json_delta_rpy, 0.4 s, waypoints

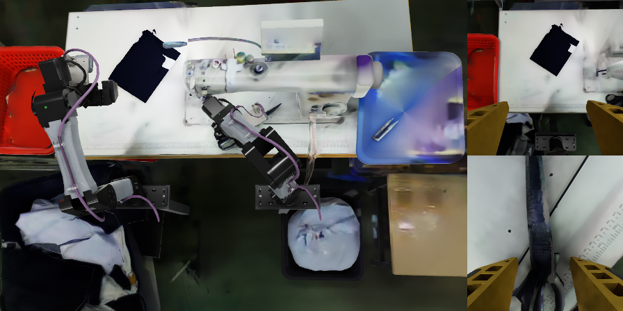R 223 -110 335, 16 -21 -96, -84 -55 -2, 62. L 274 294 625, 48 1 -88, 2 -100 -1, 93. Camera -122 -200 1679, 19 9 -98, 1 -100 -9

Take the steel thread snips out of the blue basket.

{"right": {"position": {"x": -1.2, "y": -15.0, "z": 1.9}, "rotation": {"roll": -4.2, "pitch": -1.0, "yaw": 0.2}, "grip": 0.66}, "left": {"position": {"x": 0.0, "y": 0.0, "z": 0.1}}}
